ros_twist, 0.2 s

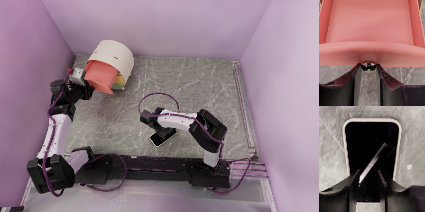R 176 -66 28, 27 -29 -92, -76 -65 -2, 30. L 334 315 212, 90 -23 -37, -25 -97 1, 22. Camera -162 -49 974, 47 1 -88, 4 -100 1

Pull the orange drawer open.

right_twist: {linear: {x: 0.001, y: -0.008, z: 0.120}, angular: {x: -0.02, y: 0.01, z: 0.00}}
right_gripper: {position: 0.071}
left_twist: {linear: {x: 0.000, y: 0.000, z: 0.000}, angular: {x: 0.00, y: 0.00, z: 0.00}}
left_gripper: {position: 0.005}
